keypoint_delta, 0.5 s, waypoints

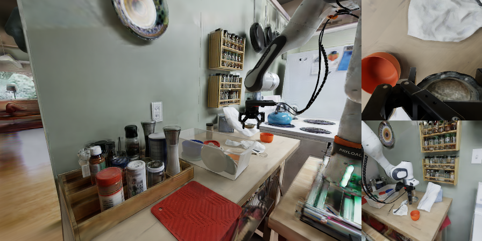R 427 236 866, 0 100 -4, -99 0 13, 80. Camera 326, 0 20 98, 100 1 0

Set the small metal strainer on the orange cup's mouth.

R579507486460501514539500502
